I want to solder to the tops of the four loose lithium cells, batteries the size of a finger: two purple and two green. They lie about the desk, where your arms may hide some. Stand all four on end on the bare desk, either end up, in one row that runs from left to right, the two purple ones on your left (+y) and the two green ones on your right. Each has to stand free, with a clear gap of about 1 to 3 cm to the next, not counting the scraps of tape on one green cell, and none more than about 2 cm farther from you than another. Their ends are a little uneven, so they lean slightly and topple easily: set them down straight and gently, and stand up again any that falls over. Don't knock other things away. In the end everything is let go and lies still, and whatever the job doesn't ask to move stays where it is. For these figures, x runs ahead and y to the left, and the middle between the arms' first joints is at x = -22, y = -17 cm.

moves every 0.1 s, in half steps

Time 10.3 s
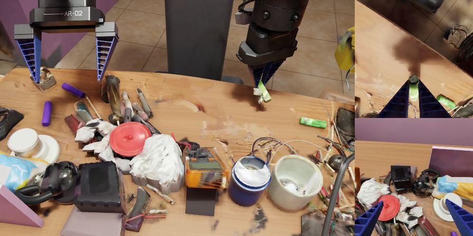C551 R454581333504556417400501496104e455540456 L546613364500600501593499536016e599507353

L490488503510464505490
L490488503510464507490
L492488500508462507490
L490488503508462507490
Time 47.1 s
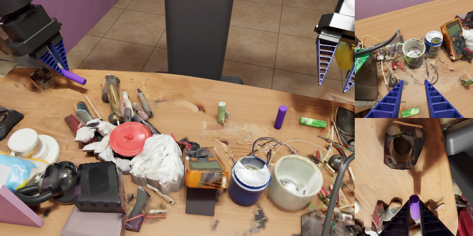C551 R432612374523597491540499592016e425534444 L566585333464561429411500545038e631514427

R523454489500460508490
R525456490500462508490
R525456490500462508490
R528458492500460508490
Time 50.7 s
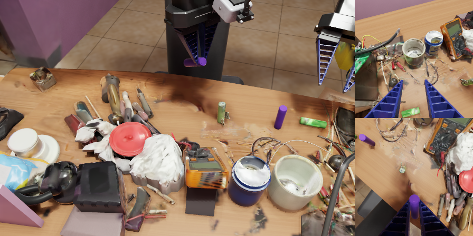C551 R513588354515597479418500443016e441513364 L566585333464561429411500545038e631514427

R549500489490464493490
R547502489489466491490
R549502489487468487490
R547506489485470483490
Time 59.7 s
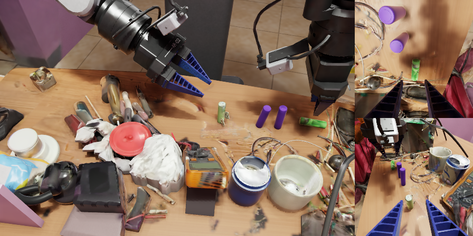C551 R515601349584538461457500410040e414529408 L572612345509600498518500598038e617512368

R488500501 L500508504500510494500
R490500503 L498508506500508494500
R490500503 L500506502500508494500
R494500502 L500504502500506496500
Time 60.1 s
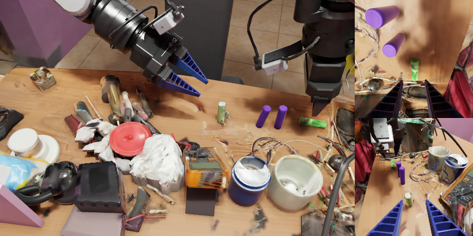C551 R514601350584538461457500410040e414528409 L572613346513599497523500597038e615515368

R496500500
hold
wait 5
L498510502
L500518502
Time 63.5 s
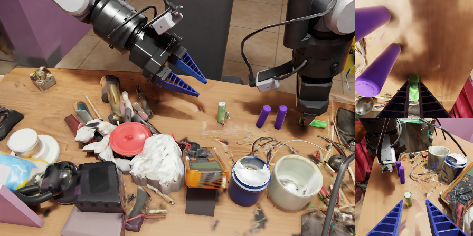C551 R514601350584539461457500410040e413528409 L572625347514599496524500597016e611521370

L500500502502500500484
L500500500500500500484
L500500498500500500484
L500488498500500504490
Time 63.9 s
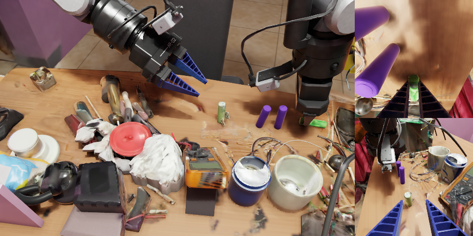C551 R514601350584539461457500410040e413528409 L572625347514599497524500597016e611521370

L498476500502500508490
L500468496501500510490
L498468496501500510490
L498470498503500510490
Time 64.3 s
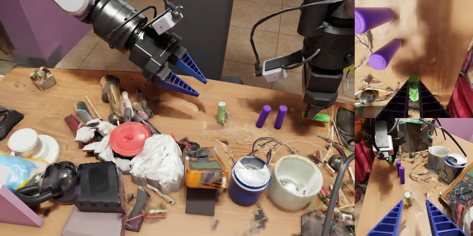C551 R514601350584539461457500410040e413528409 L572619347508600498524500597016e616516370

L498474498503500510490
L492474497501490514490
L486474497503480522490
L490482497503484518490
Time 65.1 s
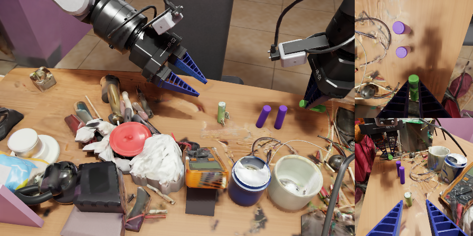C551 R514601350584539461457500410040e413528409 L567611347482598501503500600016e626507376

L482478499499478522490
L490482501499484516490
L490484497497484516490
L482480499497480522490
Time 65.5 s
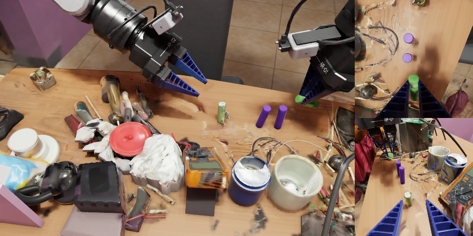C551 R514601350584539461457500410040e413528409 L564607347470595497491500600016e629505380

L488484501499484516490
L486484501497484516490
L478480499495478522490
L488486501497484516490
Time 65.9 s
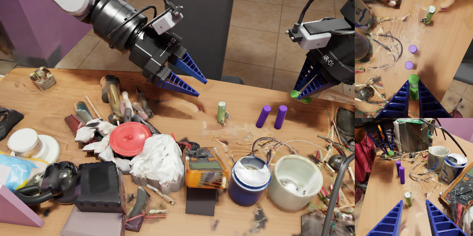C551 R514601350584539461457500410040e413528409 L560604347456589489476500597016e633502386

L486488501495484516490e512504531
L478484499493478520490e513508541
L484490505495484514490
L482490503493484514490
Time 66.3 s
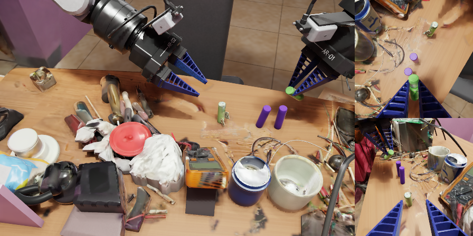C551 R514601350584539461457500410040e413528409 L557602347448583479463500593016e635503393

L474488500491478521490
L478492505495486516490
L480494503493484516490
L474492500487478521490
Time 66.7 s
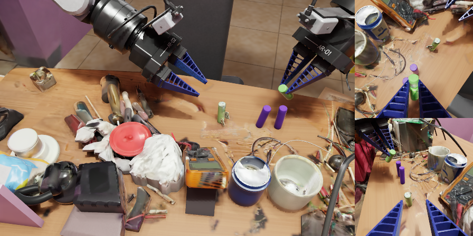C551 R514601350584539461457500410040e413528409 L552600347441574467451500587016e635508403

L478496507493484514490
L482498503493484514490
L476496498487478519490
L484502505491482513490
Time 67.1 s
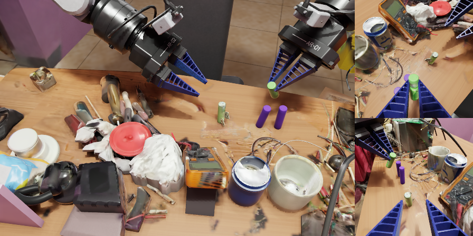C551 R514601350584539461457500410040e413528409 L547600349438564454440500580016e631517418

L486504501491482513490
L480504495485478517490
L486506503491482513490
L488508501489482511490
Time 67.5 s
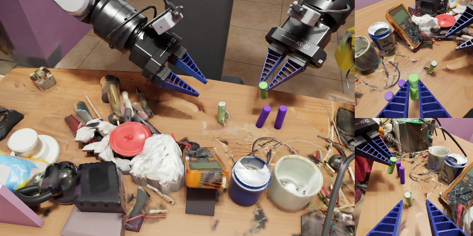C551 R514601350584539461457500410040e413528409 L542600348439553441430500572016e622525431

L482508495483478513490
L488514503491482511490
L494516498489482511490
L488516493481478513490
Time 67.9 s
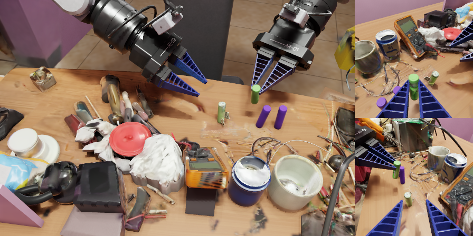C551 R514601350584539461457500410040e413528409 L539602348444539427421500561016e609532441

L490518501489484509490
L494520498490484507490
L494518494485482509490
L494522498487482509490
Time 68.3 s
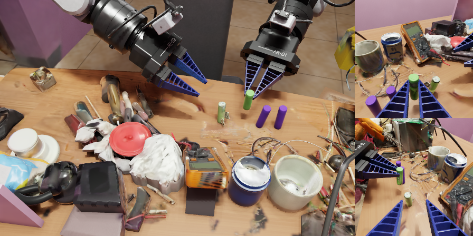C551 R514601350584539461457500410040e413528409 L537605347452528417414499550016e596537445

L496520496486484505490
L496516492486486505490
L498518494488486505490
L498516494488488505490
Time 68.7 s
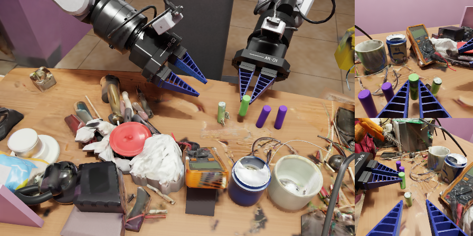C551 R514601350584539461457500410040e413528409 L536608346459518411409500542016e587541444

L500516496494494502490
L502516498
L504510498
L502508496e511506483
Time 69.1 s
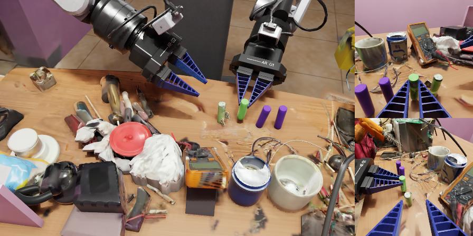C551 R514601350584539461457500410040e413528409 L536611346462516409408499539016e584543442

L502508496e513506483
L496508500
L498508500
L500506498
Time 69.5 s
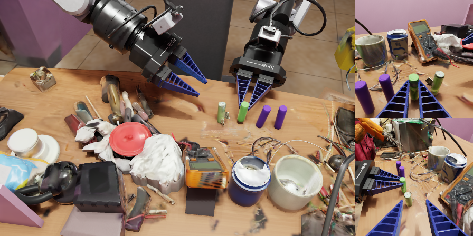C551 R514601350584539461457500410040e413528409 L536613346461516409408500539016e585544439

L498504498
L500506498
L500508498e509506483
L498508498e509506483
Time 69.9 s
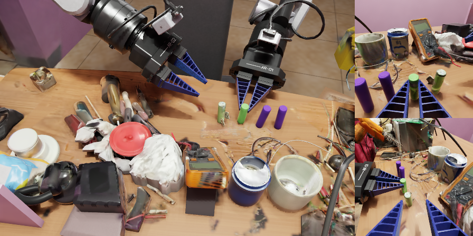C551 R514601350584539461457500410040e413528409 L536614346462515409408499539016e585545437

L496506500
L500506498
L500506498
L500506498
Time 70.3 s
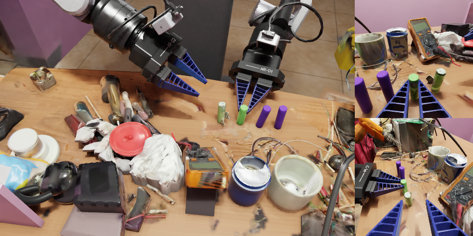C551 R514601350584539461457500410040e413528409 L535615346461515409408500539016e585545436

L500506500
L500506502
L500506502
L500506502
L500504502
L500504502
L500504502
L500504502
L500504502
L500504502
L500504502
L500504502
L500504502502500498514
L500504502502500498513
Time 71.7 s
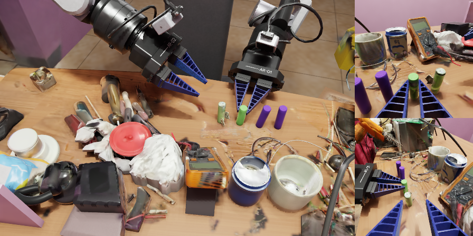C551 R514601350584539461457500410040e413528409 L535616346461516409408500539022e585545435

L502502502500500500510
L502492496
L500496496
L500496496
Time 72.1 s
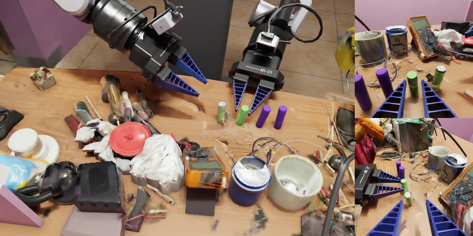C551 R514601350584539461457500410040e413528409 L535616346461516409408500539028e585545435

L500496498
hold
hold
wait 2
L502492508
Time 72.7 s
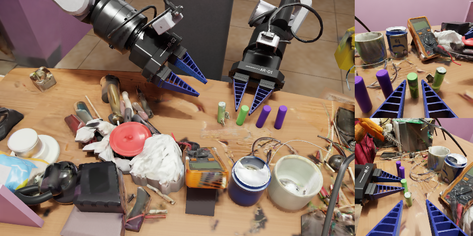C551 R514601350584539461457500410040e413528409 L536615346461515409408500539028e586545436

L505482514
L507478520
L507478518
L505484514
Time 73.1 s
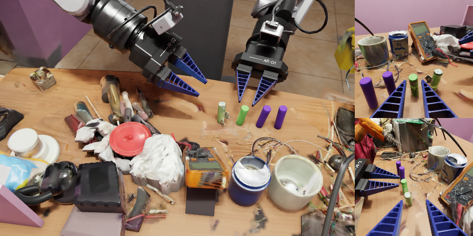C551 R514601350584539461457500410040e413528409 L537611349461515409408500539028e588542441

L503484514
L505480518
L507478518e523484517
L507478518e523484515
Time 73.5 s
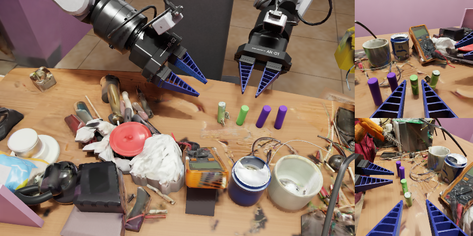C551 R514601350584539461457500410040e413528409 L538608352461515409408500539028e591540444

L501484514
L503484514
L507480516
L509478519
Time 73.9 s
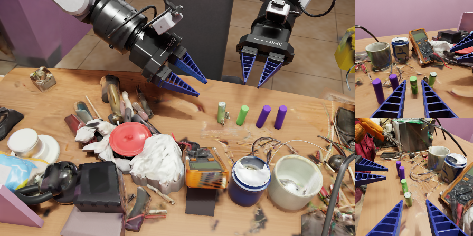C551 R514601350584539461457500410040e413528409 L539603355461515409408500539028e594537447

L507478518
L505486514
L502494506
hold
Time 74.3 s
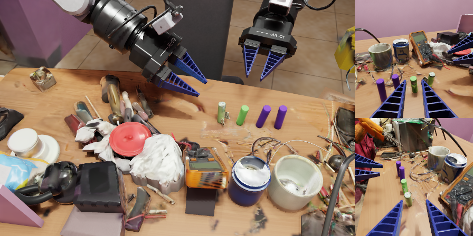C551 R514601350584539461457500410040e413528409 L540600357461515409408500539028e595534450

hold
hold
hold
hold
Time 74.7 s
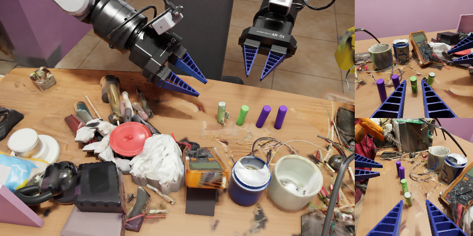C551 R514601350584539461457500410040e413528409 L540600357461515409408500539028e595534450

hold
hold
hold
hold
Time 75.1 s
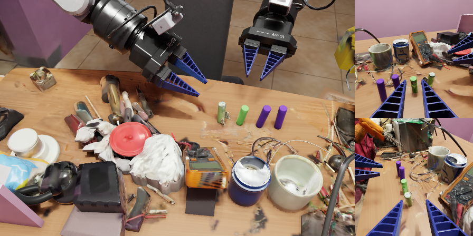C551 R514601350584539461457500410040e413528409 L540600357461515409408500539028e595534450

hold
hold
hold
hold
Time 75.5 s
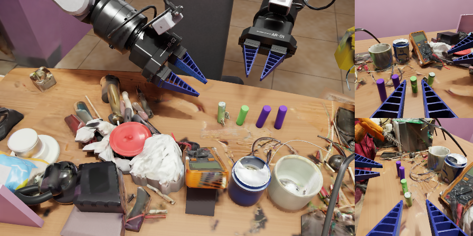C551 R514601350584539461457500410040e413528409 L540600357461515409408500539028e595534450

done
